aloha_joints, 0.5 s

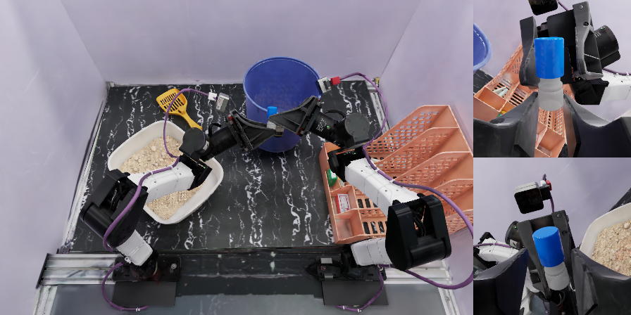R joints 15 79 46 54 -48 70, 310 -65 349, 40 88 23, 62 -8 -78, 46. L joints -38 92 49 65 29 -52, 290 -56 322, 34 -88 33, -78 -7 62, 23. Camera -182 27 972, 51 1 -86, 0 -100 -1
[-0.660, 1.605, 0.859, 1.132, 0.502, -0.907, 0.26, 0.258, 1.372, 0.806, 0.941, -0.843, 1.229, 0.53]

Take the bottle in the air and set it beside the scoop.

[-0.352, 1.353, 0.774, 0.475, 0.691, -0.709, 0.00, 0.009, 1.331, 0.808, 1.105, -1.087, 1.465, 0.54]
